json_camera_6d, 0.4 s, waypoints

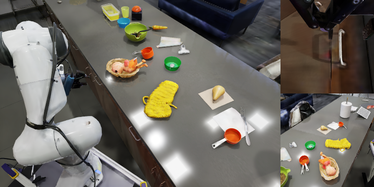R -381 -94 1145, 69 0 73, 47 -76 -45, 60. Camera 781, 0 -63 -78
{"arm": {"position": [-0.381, -0.094, 1.145], "rotation": [-0.553, -0.648, 0.524, 0.471, -0.761, -0.445], "gripper": 0.060}}

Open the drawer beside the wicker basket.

{"arm": {"position": [-0.327, -0.092, 1.208], "rotation": [-0.556, -0.646, 0.523, 0.475, -0.763, -0.438], "gripper": 0.040}}
